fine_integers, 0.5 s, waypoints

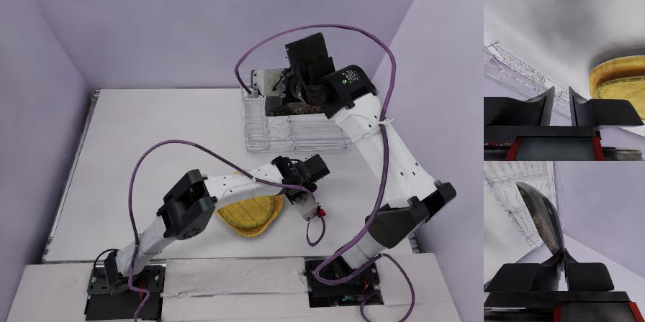R 402 -189 369, 78 1 -62, 62 3 78, 5. L 293 -180 70, 40 -26 -88, -41 81 -43, 31. Camera -123 2 852, 52 -3 -85, -3 -100 2
40169,-18927,36879,16539,17116,8094,498,29261,-17973,7041,-7173,26661,-5261,3059

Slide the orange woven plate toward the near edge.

40581,-18651,33684,16719,17013,8487,0,29236,-17594,4162,-7190,26641,-5233,3098
